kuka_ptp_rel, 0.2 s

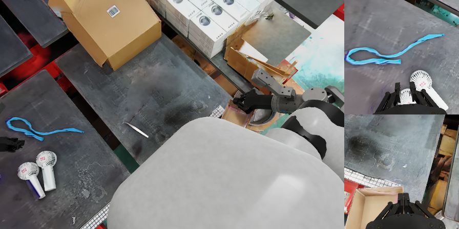R joints -78 13 46 -128 25 9 45, 166 -357 72, 69 31 -65, 36 -93 -5, 2. L joints -97 50 109 -70 -47 39 -56, 536 287 125, 17 -29 -94, -87 -50 0, 18. Camera 95 23 816, 24 -22 -95, -68 -74 0

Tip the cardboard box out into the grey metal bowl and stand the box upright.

R: PTP_REL {A1 10.34, A2 -1.08, A3 -3.53, A4 -1.11, A5 -1.16, A6 7.74, A7 -3.41}
R: GRIP(0.0)
L: GRIP(19.3)
